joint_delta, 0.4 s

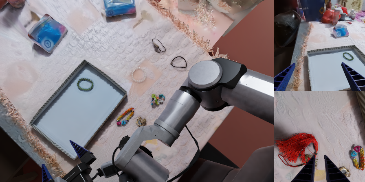R joints -68 -12 74 -94 -48 89 -62, 279 72 47, 16 8 -98, 91 -40 12, 22. L joints 13 10 -1 -133 18 39 94, 434 212 196, 95 -16 -29, -15 -99 5, 103. Camera 284 27 861, 14 -17 -97, -76 -65 0

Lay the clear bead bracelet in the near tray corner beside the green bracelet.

R492405464437465510546501 L499500500500500501499500
